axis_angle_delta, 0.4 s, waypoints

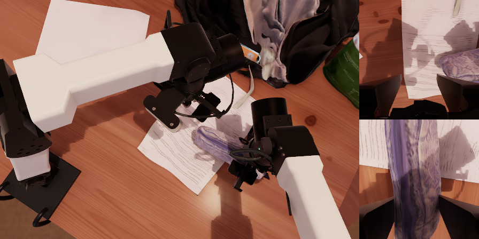R 285 -89 77, -1 8 -100, 100 -1 -1, 51. L 313 87 141, 0 0 -100, -15 -99 0, 59. Camera 144 7 752, 20 11 -97, 52 -85 1

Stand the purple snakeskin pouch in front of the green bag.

right position: 1.9 -2.3 0.0; rotation: 0.11 -0.01 0.99 5.3; gripper: 1.0
left position: 0.0 0.0 0.0; gripper: 6.0
